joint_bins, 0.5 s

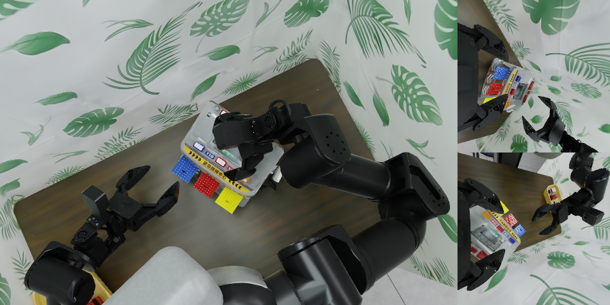R joints 5 -53 -7 -151 -2 66 80, 307 -191 252, 14 56 -82, 97 -24 0, 92. L joints 2 25 -18 -136 46 63 -11, 336 -59 199, 33 -85 -42, -76 -50 41, 92. Camera 178 -153 1283, 11 -6 -99, -48 -87 0

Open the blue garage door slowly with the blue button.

done
